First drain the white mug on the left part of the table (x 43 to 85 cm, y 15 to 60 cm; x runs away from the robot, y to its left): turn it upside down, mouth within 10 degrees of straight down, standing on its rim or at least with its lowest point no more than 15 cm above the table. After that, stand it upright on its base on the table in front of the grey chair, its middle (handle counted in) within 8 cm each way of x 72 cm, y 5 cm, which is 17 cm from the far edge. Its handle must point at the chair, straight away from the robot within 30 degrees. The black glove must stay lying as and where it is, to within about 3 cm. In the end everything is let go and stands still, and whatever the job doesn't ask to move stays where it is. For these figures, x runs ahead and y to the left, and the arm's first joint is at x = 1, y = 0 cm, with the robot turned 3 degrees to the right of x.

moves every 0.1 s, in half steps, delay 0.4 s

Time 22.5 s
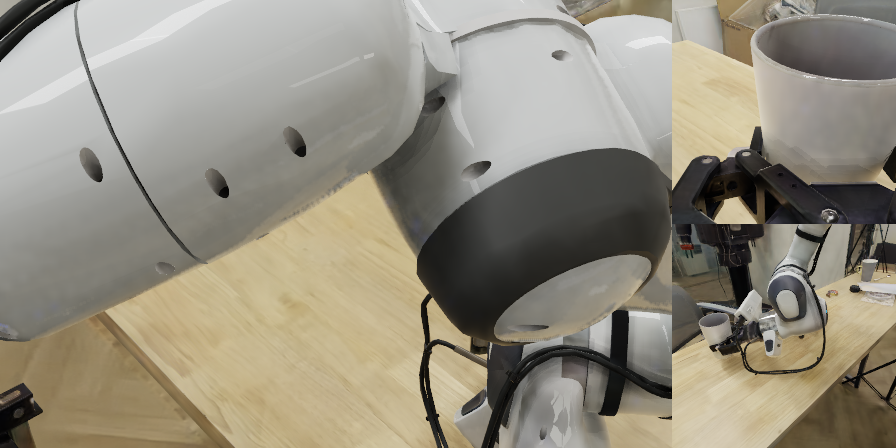C536 R554680458516527595599500483076e513559351

R510544507494502502490
R509540510494502502490
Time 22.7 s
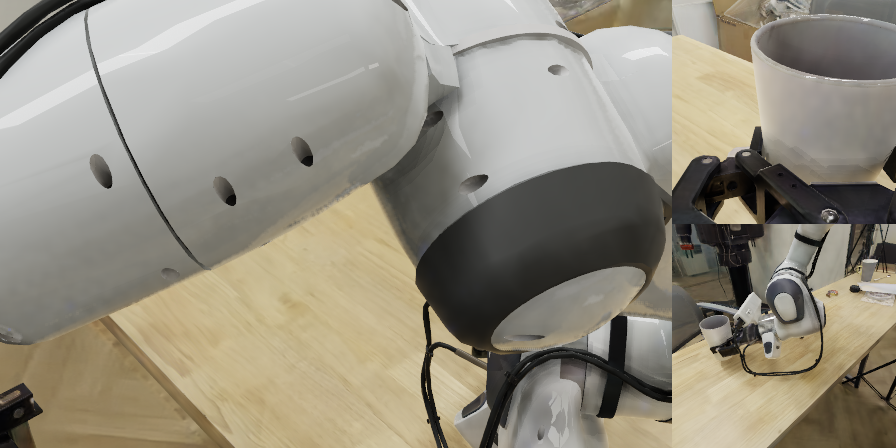C536 R555683458517528594598500482076e513561351

R507540510494502504490
R505538510494500504490
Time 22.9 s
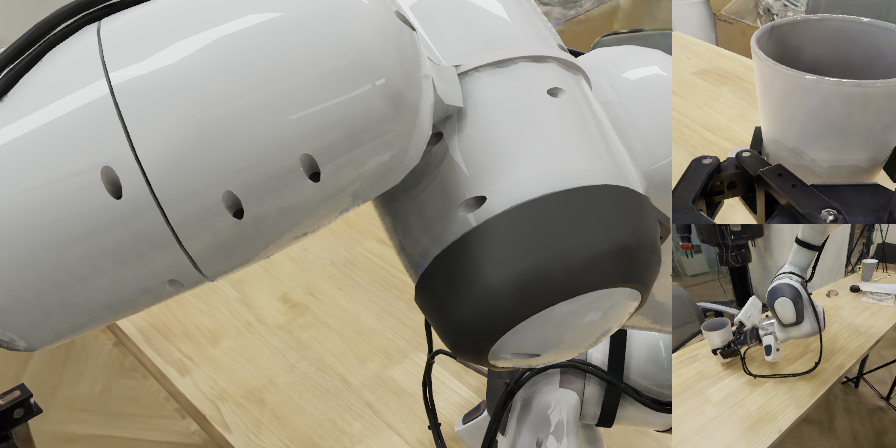C536 R556686458519528594598500481076e513564352

R502532508494500504490
R500528508494500504490
